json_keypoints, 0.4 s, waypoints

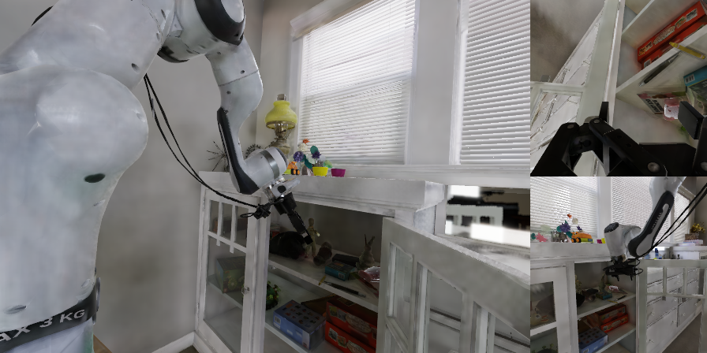R 614 -89 176, 18 -57 -80, 91 41 -9, 77. Camera -65 -345 373, 84 55 0, 54 -84 6
{"arm": {"points": [592.8, -20.8, 271.7, 570.6, -109.4, 180.2, 658.1, -69.4, 171.2]}}

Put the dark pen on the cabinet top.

{"arm": {"points": [682.2, -77.3, 134.8, 657.0, -170.7, 49.1, 751.4, -156.8, 60.0]}}
